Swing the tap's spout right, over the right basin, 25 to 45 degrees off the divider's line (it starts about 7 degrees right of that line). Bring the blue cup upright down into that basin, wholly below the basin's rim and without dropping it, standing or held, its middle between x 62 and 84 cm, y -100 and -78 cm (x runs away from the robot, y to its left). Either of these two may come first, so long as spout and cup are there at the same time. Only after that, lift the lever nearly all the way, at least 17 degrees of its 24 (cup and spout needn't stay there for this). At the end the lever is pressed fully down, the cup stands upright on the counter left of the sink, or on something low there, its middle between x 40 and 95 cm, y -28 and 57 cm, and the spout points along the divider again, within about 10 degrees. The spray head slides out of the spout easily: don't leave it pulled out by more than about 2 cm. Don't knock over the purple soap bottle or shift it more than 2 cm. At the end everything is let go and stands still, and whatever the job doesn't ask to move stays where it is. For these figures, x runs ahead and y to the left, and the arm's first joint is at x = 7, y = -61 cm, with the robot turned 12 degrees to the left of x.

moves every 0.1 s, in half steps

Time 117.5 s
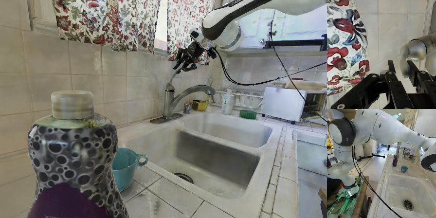C513 R517495462445570546554572456025e626441342

R536544465
R535550463
R532552463
R532554463496496497500
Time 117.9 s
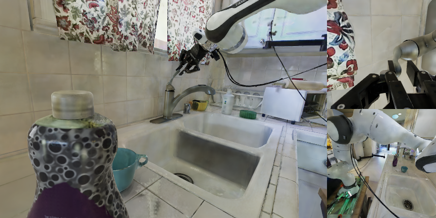C513 R520497460445569547553573456025e628439340

R529554464494496497500
R527556465494496497500
R526558468494496497500
R526560468494496497500
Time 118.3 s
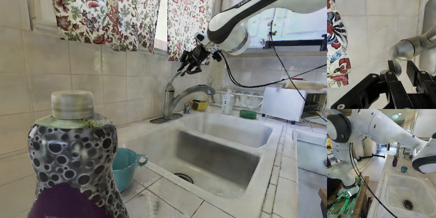C513 R522498458444568548552573456025e629438339

R527562465493496495500
R527564465493496495500
R526564468493496495500
R523562470493496495500
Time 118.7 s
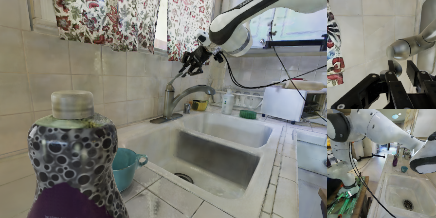C513 R524499457444568548552573456025e630437338

R520560474493494495500
R516558475493494495500
R515556476493496495500
R513554477493496495500
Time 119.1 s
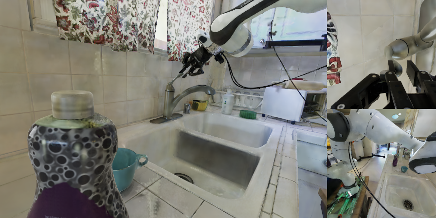C513 R524500456444568548552573457025e631437338

R513554477493496495500
R512550480493496495500
R509538486495496496500
R507534487494498494500
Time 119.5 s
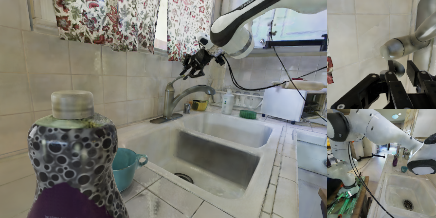C513 R525502455444568547553573457025e631436337

R507534487494498494500
R507534487494498494500
R512514485494498494500
R518494483494498494500
R531474477494498494500
R544456472494496492500
R565458495491488487500
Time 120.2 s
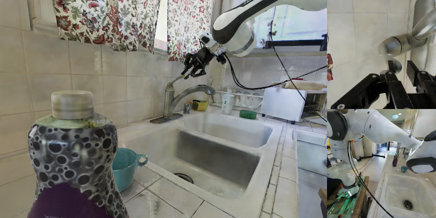C513 R527501453445570545555571456025e633435336

R581462520491480482500
R569468531493484486500
R563476550493482488500
R551480561493478488500
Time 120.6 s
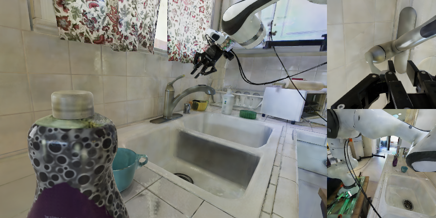C513 R540500456448577536565563458025e637433336

R545482569493474486500
R548484583492472484500
R549486592492472484500
R549488596492472484500
